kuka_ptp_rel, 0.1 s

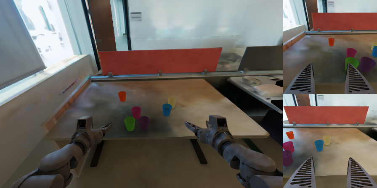R joints -81 -1 7 -152 4 -56 4, 509 -264 193, 91 0 -42, 0 -100 0, 106. L joints 81 1 -8 -152 -4 56 -4, 509 265 193, 91 0 -42, 0 -100 0, 105. Base. Camera 50 23 668, 85 2 -52, 1 -100 -2

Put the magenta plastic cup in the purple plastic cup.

R: GRIP(106.0)
L: GRIP(106.2)
SET_base({forward 5.0, left 0.0, turn_left 0.00})
